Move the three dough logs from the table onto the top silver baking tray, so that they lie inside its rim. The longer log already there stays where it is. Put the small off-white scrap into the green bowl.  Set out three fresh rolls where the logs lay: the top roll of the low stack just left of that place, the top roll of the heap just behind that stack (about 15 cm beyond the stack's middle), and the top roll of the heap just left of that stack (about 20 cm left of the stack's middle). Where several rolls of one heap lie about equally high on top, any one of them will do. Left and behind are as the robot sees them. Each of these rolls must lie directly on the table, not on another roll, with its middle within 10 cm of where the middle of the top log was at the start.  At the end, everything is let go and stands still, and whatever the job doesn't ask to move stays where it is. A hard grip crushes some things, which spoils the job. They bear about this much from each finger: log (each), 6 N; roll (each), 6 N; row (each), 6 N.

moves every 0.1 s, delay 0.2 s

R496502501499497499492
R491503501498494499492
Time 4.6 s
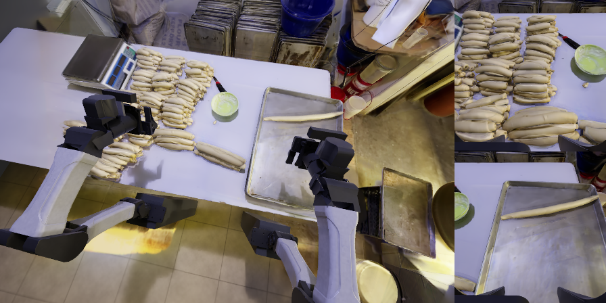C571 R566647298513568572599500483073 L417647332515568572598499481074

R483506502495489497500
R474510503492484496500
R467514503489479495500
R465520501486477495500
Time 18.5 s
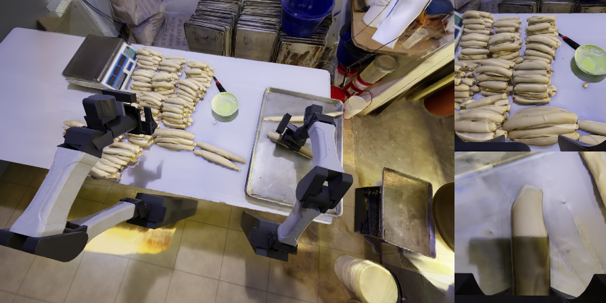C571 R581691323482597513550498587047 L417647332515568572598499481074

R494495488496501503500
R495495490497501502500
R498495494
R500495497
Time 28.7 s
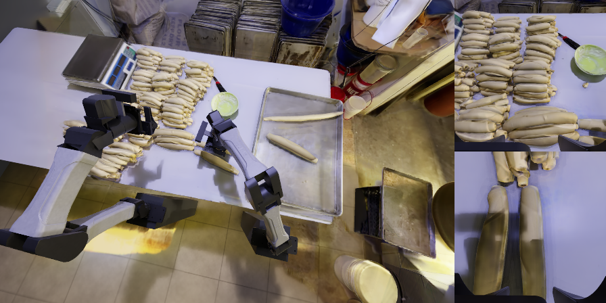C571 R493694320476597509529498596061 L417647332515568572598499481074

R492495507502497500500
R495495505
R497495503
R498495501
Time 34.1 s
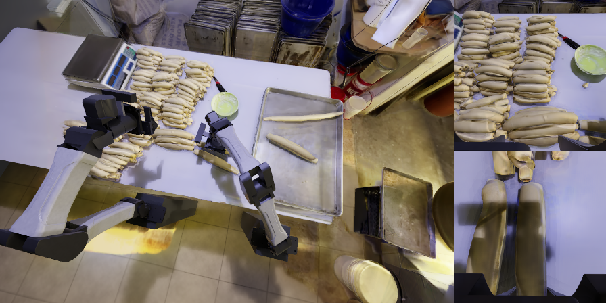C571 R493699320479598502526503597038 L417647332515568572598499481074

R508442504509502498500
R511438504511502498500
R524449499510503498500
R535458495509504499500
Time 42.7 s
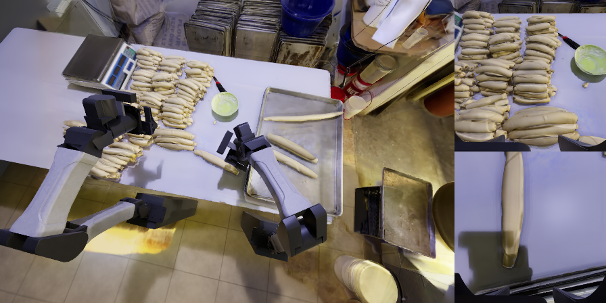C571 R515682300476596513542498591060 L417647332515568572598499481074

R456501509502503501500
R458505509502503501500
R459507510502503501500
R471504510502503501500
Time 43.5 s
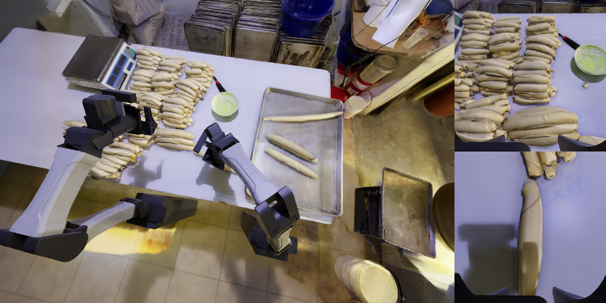C571 R493686302475596511542501591060 L417647332515568572598499481074

R482503510504502500500
R485501510504502500500
R486501511504502501500
R486501510504502501500
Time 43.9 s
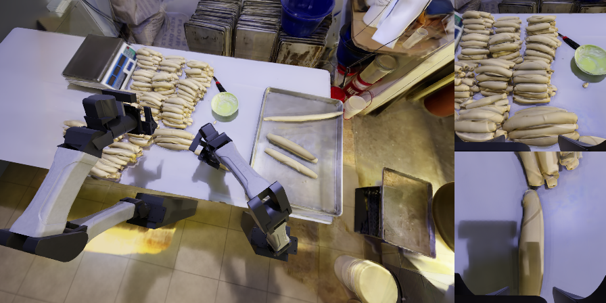C571 R488689304475596511542501591060 L417647332515568572598499481074

R486502509504502501500
R486501509504502501500
R486501509504502501500
R487500509504501500500
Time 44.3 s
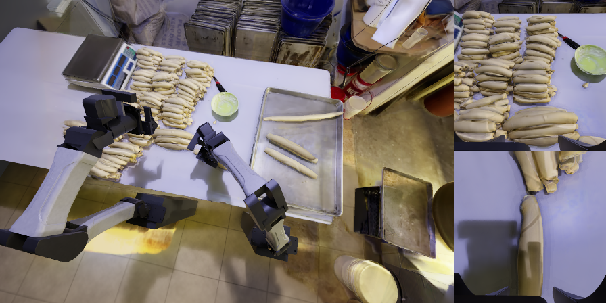C571 R486691305475596511543501590060 L417647332515568572598499481074

R490498508504501500500
R492497507504501500500
R494496505504502500500
R494496505504502500500
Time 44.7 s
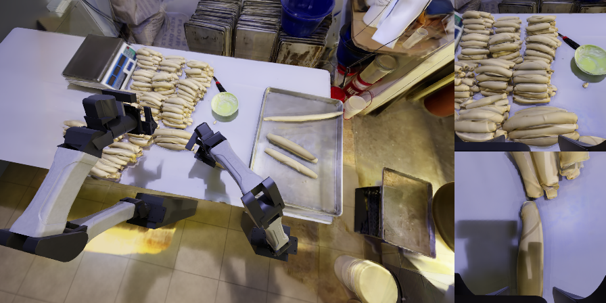C571 R484692306475596511543500590060 L417647332515568572598499481074

R494496505504501501500
R494496505503501501500
R495496504503501501500
R496497504
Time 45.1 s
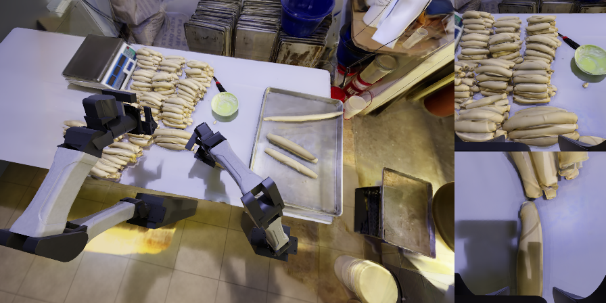C571 R483692306475596512543500590060 L417647332515568572598499481074

R498498503
R499498501
hold
hold
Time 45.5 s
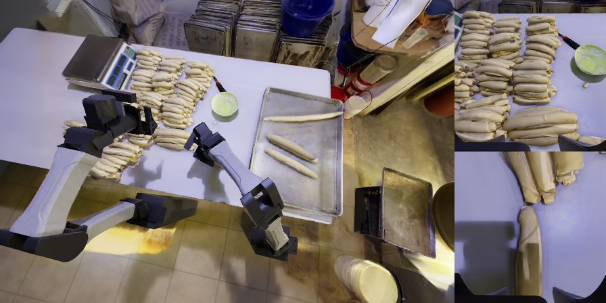C571 R482692307475596514544498590060 L417647332515568572598499481074

hold
R501506499499500499500
R502513498497500498500
R502512498497500498500
R503517497496500497500
R503518497496500497500
R503517497496500497500
R503513497497500498500
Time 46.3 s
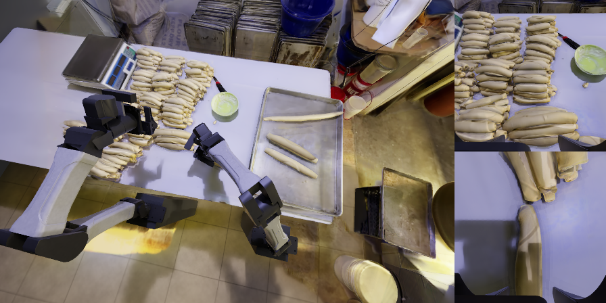C571 R482694307476596513544499590060 L417647332515568572598499481074

R503511498497500498500
R503511498497500498500
R503513497497500498500
R504515496496500497500
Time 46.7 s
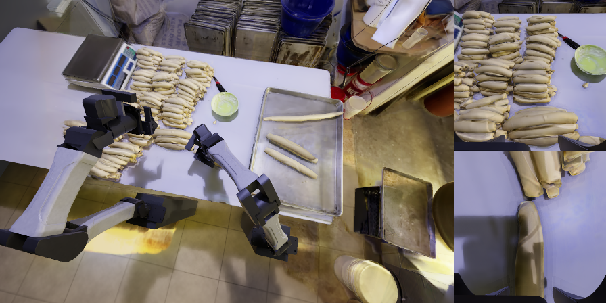C571 R483697307477597511544500590060 L417647332515568572598499481074

R504514496496500498500
R504512496497500498500
R503508497
R503506497
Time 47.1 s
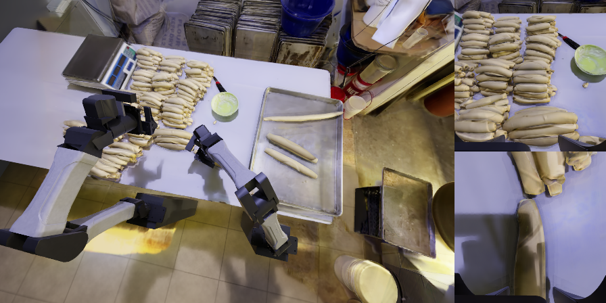C571 R483700306479597509544501590060 L417647332515568572598499481074

R503506497
R503506497
R503506497
R503506497
R503505497
R503503498
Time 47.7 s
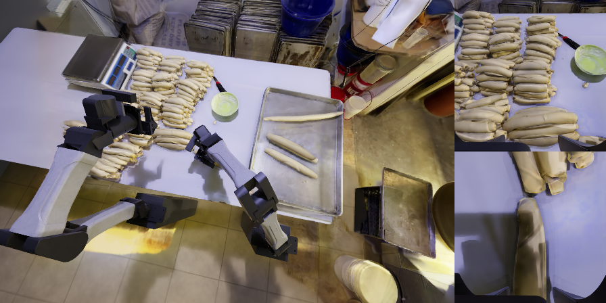C571 R483700306479597509544501590060 L417647332515568572598499481074

R502503498
R502502498
R502502498
hold
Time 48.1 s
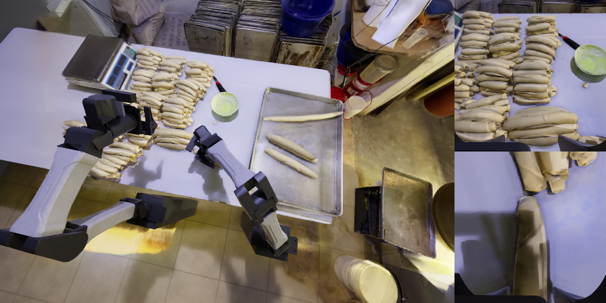C571 R483701306479598508544502590060 L417647332515568572598499481074

hold
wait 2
R499499501500500500480
R499499501500500500480
R499499501500500500491
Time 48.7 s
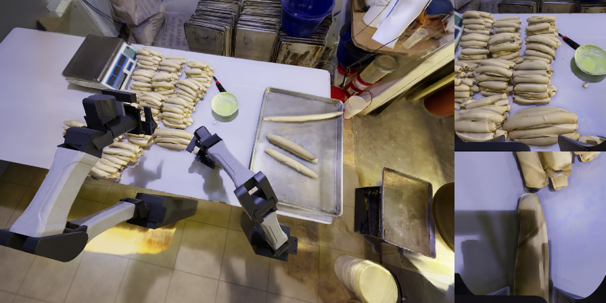C571 R484701305480598508544502590055 L417647332515568572598499481074

hold
hold
hold
hold
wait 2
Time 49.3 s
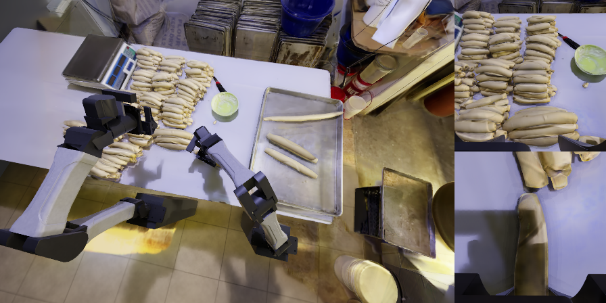C571 R484702305480598508544502590042 L417647332515568572598499481074

hold
R500499500501500500495
R500498501501500500495
R503490499501500500495
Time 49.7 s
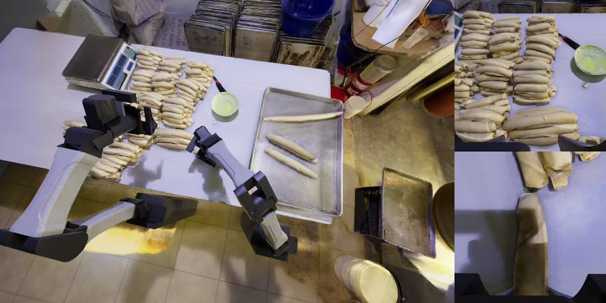C571 R484702305480598507544502590042 L417647332515568572598499481074

R505482497500500501508
R506471495
R506460494
R506446495
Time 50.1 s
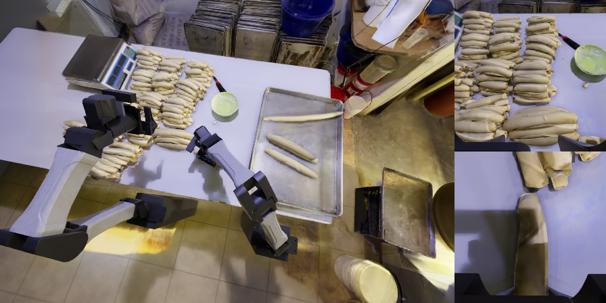C571 R484701305481598507544502590042 L417647332515568572598499481074

R503434500503500502500
R507430501505500503500
R514431498505500503500
R530447491505501501500
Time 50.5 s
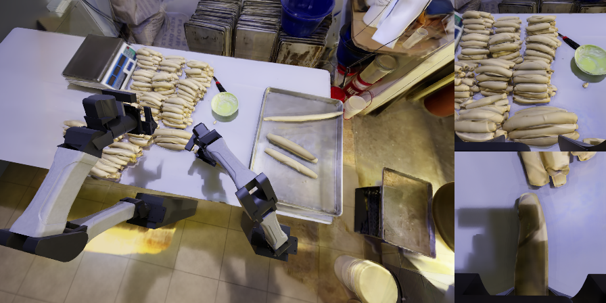C571 R484693304483598504544504590042 L417647332515568572598499481074

R542460488505501500500
R549473487506501500500
R549481489506500500500
R545484494509499501500
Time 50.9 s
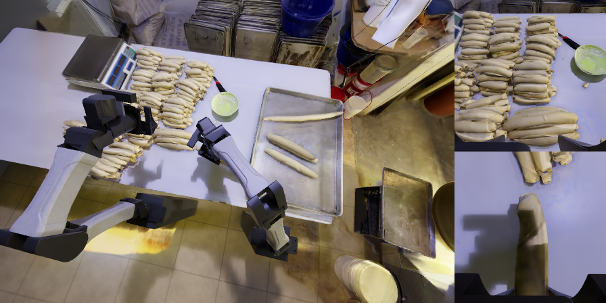C571 R492682302482598506546503589042 L417647332515568572598499481074

R542484498510498502500
R541483499511498503500
R541482499512498502500
R542483498512498502500
